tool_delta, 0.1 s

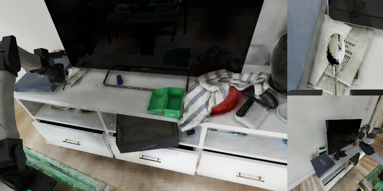R -507 656 787, 5 77 64, 100 -3 -3, 5. Camera 700, -8 71 70, 99 11 0

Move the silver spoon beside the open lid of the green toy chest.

R519502488501503500495
